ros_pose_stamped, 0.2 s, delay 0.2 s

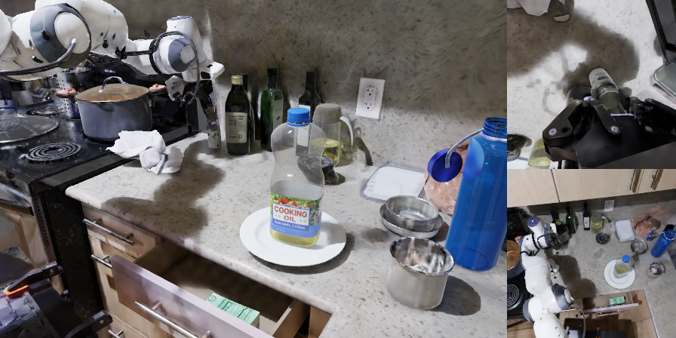R 822 227 248, 27 -5 -96, 55 82 11, 45. Camera 14 -646 624, 69 59 -42, 65 -76 0
pose: {position: {x: 0.8225, y: 0.2275, z: 0.2478}, orientation: {x: 0.295, y: 0.945, z: 0.017, w: 0.138}}
gripper: {position: 0.0446}

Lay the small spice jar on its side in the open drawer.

pose: {position: {x: 0.8213, y: 0.2280, z: 0.2532}, orientation: {x: 0.295, y: 0.945, z: 0.018, w: 0.139}}
gripper: {position: 0.0038}
